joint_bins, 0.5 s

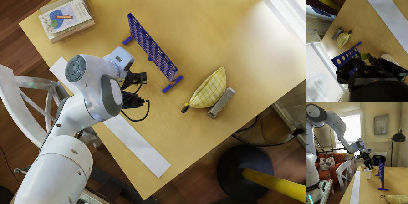R joints 12 5 1 -134 -42 143 14, 548 68 198, 27 -34 -90, -48 76 -44, 31. Camera 400 -70 1266, 10 6 -99, 49 -87 0

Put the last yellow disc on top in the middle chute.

127 128 126 140 135 141 187 50
